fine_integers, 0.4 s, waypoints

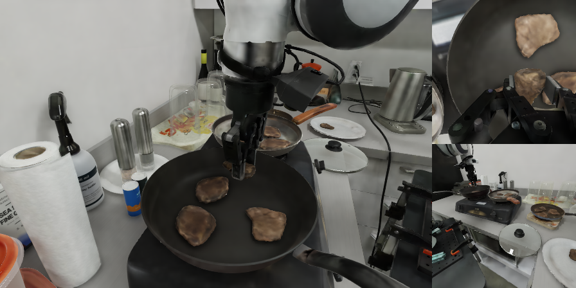R 457 328 231, -1 0 -100, -17 99 0, 45. Camera 257 649 481, 56 -68 -48, -77 -64 1
45658,32837,23081,2593,-31184,-58,4459

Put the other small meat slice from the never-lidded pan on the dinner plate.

44820,15335,25392,-123,-31430,36,511
